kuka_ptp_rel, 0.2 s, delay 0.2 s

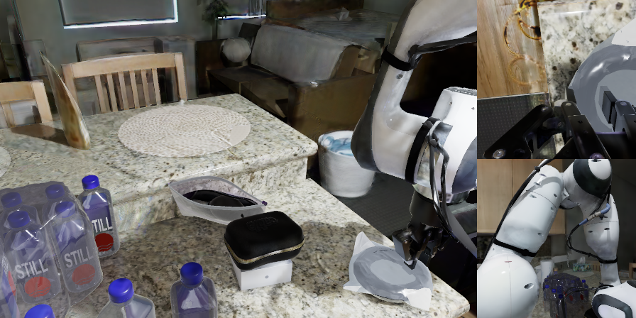R joints -10 25 -4 -152 55 177 -59, 333 -157 27, 1 1 -100, 14 99 1, 31. Camera 24 405 541, 77 -43 -47, -48 -88 0

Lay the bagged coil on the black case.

PTP_REL {A1 1.18, A2 -0.60, A3 -0.98, A4 -0.46, A5 -0.62, A6 -0.22, A7 0.86}
GRIP(0.0)
